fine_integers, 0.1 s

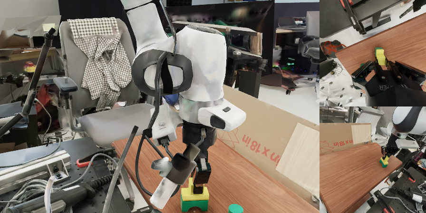R 487 -81 65, 0 0 -100, 32 95 0, 29. Camera 197 -553 479, 36 85 -38, 92 -39 0
48695,-8106,6519,-5108,-30991,41,2877

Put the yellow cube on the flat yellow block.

48703,-8059,6515,-5135,-30983,28,688
